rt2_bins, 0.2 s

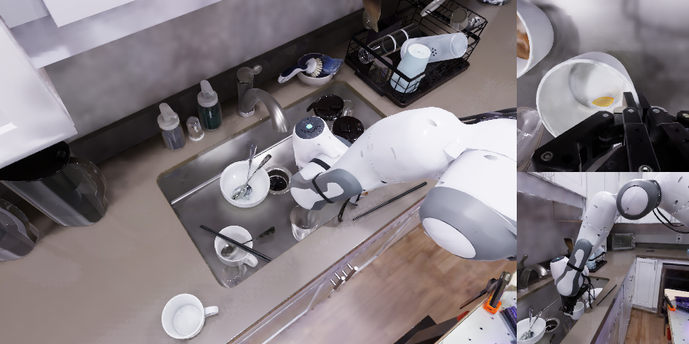R 633 -4 -105, -3 -19 -98, 12 97 -20, 6. Camera 288 442 841, 44 -30 -85, -56 -83 0

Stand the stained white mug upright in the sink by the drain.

0 139 119 127 128 128 173 254
